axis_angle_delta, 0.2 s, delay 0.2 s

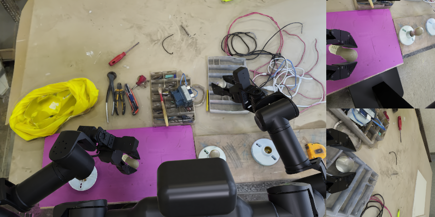R 576 -224 76, 67 39 -64, 50 -86 0, 57. L 235 153 136, -13 -40 -91, -95 30 0, 38. Camera -2 58 1188, 39 -2 -92, -8 -100 -1

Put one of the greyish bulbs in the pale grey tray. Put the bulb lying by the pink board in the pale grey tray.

right position: -0.8 -0.7 4.8; rotation: -0.76 0.65 0.09 0.5; gripper: 6.9
left position: 2.8 -4.4 0.0; rotation: -0.74 -0.07 0.66 6.7; gripper: 0.0
